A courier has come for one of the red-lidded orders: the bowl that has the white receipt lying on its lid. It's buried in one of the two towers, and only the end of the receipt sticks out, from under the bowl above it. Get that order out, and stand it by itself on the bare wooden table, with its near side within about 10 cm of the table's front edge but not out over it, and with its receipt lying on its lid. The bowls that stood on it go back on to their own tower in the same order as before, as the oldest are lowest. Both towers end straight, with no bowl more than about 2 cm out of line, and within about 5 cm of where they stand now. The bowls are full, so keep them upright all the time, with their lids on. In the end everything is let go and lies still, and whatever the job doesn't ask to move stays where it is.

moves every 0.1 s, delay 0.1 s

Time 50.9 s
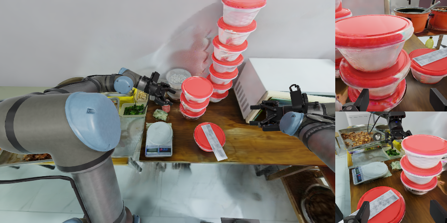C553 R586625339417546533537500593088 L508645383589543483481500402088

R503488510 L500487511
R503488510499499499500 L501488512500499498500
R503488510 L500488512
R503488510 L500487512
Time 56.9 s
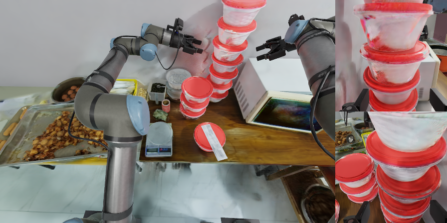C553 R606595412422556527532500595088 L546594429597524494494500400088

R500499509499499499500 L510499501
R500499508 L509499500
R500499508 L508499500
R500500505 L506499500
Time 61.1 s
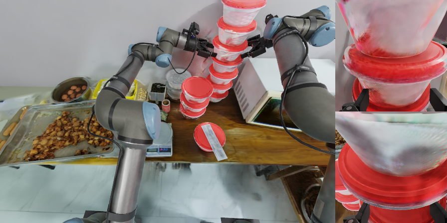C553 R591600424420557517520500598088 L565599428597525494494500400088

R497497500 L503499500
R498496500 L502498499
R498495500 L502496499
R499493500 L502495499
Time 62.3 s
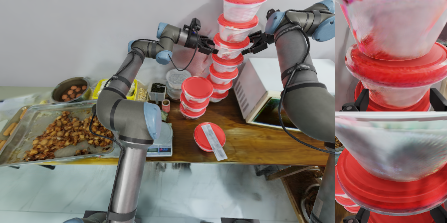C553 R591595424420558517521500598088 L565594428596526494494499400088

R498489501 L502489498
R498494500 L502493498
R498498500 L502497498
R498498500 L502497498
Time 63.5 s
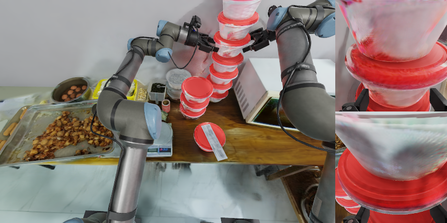C553 R591592425420558517521500598088 L565593428596526494494499400088

R498497500 L502494497
R495497497 L499494495501501500500
R492497495500500501500 L496493492
R488497491499501502500 L492492489500502502500
R486496490499501503500 L490490487
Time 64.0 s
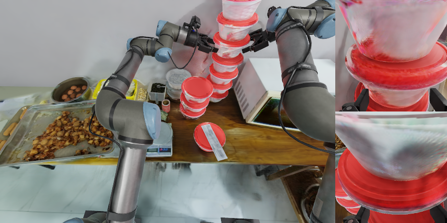C553 R590593424420558516521501598088 L565593428596526494494499400088

R485496488499501503500 L490490486500502503500
R485495488 L489491486
R485495488 L490491486
R484495488501500502500 L489493486500501500500
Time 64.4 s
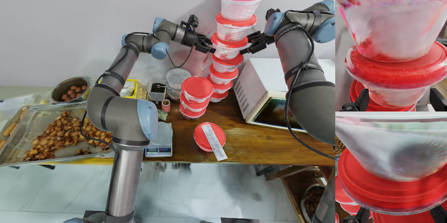C553 R586593420419556516522504597088 L560592424595530492492497400088

R484494488 L489492487
R486494490 L491492488
R486494490 L491493488
R486495490501501501500 L491493488
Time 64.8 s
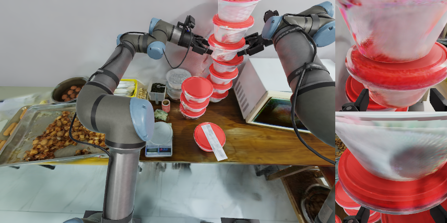C553 R581593416418554517522504597088 L556592420595530491492497400088

R485495488 L489493487501501500500
R485495488 L489492487
R485495488 L489493486
R488496491 L493493490
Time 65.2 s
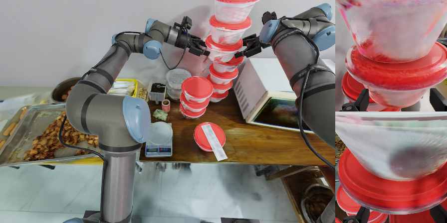C553 R577593412418554518523504597088 L551592416595531491491497400088

R488496491 L493494490501502499500
R488497491 L492495489
R485497488500501500500 L489495487
R485497488 L489495487
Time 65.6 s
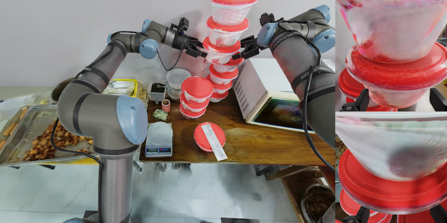C553 R573593409418554518524504597088 L548592413595531490490497401088

R485497488 L490494487
R489497492 L493494489
R489498492 L493495490
R489499491 L493496489501501499500
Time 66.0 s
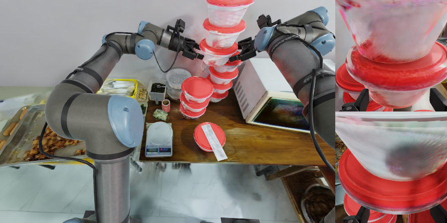C553 R569593405418554518525504597088 L544592410595531489490497401088

R486500488501501500500 L490497487
R485500488 L490497487501502499500
R485501488 L490498487
R489499491 L494497490
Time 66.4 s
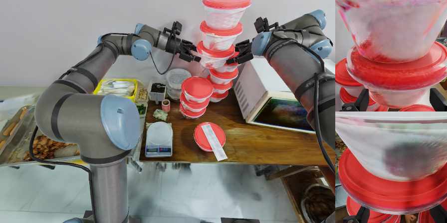C553 R566594402418554519526504597088 L540593407595530488489497401088

R490501491 L494499490
R489502491 L494500491
R486505489 L491502489
R486504489501501500500 L491502489501501500500
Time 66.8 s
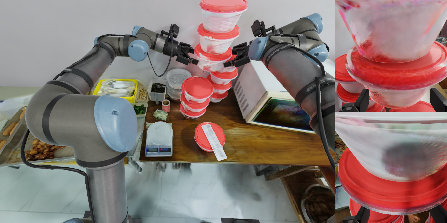C553 R562596399418554520526504597088 L537595404595530488488497401088

R487504489 L491503488
R490502492 L494501491
R491503493 L495502491
R491505493 L495503491500501499500
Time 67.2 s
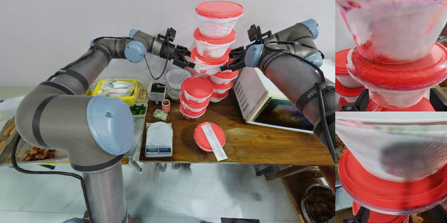C553 R559599395419555521527504596088 L533597401594531487488497401088

R489507491 L493506489
R489507491501501501500 L493505490501502499500
R489507490 L493506490
R491504493 L495503492
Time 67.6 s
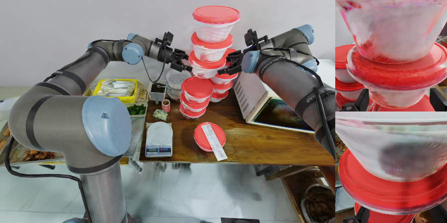C553 R556602393419554521528504596088 L530601398594530486487497401088

R492505493 L496504492
R492506494 L496505493
R491510492 L495509491
R490509492 L494508492
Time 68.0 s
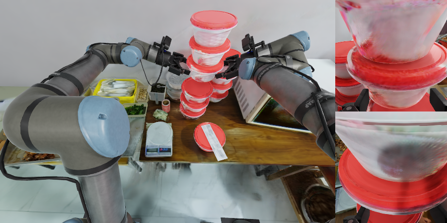C553 R554606390419554522528504596088 L528604396594530486486497401088

R490509492 L494509491501501500500
R492505494 L496504493
R493506495501501500500 L497505494
R494506496 L498506495
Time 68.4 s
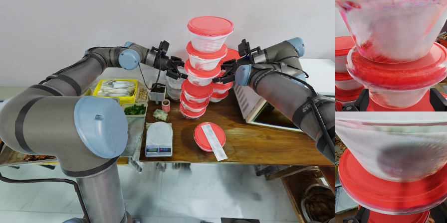C553 R551610388419554522528504596088 L526608394594530485486497401088

R494509495 L498509495
R495508496 L498507495
R495508496 L499506495
R496507497 L499505496
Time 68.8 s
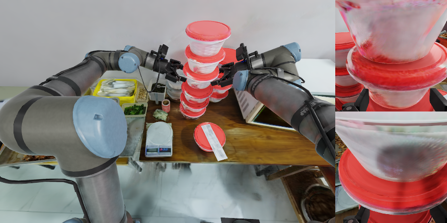C553 R550614387419554523529504596088 L524612393594530485485497401088

R497506498 L500505498
R498506499 L501505498
R498506499 L501505499
R498505499 L501505499
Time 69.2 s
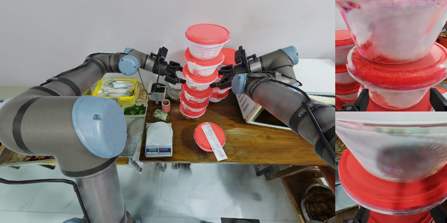C553 R550616386419554523529503596088 L524615392594530485485498401088

R498504500 L501504499
R498503500 L501504499
R499503500 L501504499
R499501499 L501502499
